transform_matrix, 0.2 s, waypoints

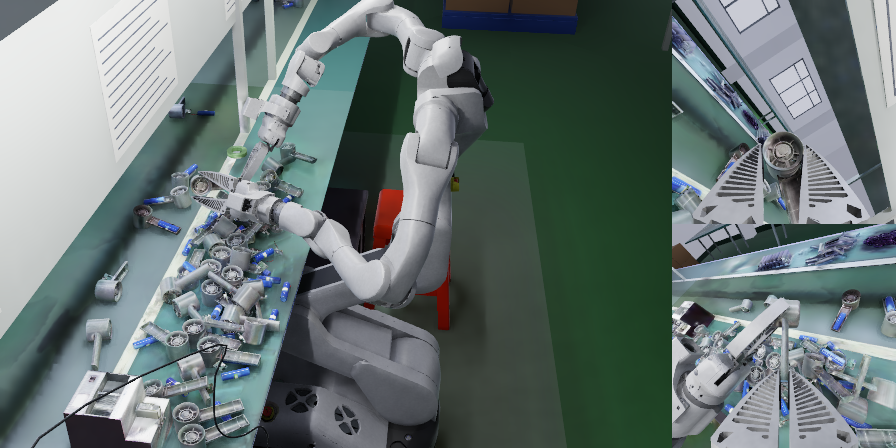R 237 -37 211, 42 49 -76, 39 -86 -34, 11. L 340 21 214, 92 -39 1, -22 -50 84, 57. Base. Camera -228 1625 1234, 11 -82 -56, -99 -13 0
right matrix: 0.817 0.392 0.423 0.237 0.154 -0.855 0.495 -0.037 0.556 -0.339 -0.759 0.211; gripper: 0.011
left matrix: 0.320 -0.220 0.921 0.340 0.775 -0.499 -0.388 0.021 0.545 0.839 0.011 0.214; gripper: 0.057
base: 0.000 0.000 0.000

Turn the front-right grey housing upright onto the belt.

right matrix: 0.838 0.348 0.421 0.242 0.050 -0.817 0.575 -0.030 0.543 -0.461 -0.702 0.206; gripper: 0.000
left matrix: 0.369 -0.221 0.903 0.348 0.680 -0.598 -0.424 0.022 0.633 0.771 -0.071 0.213; gripper: 0.044
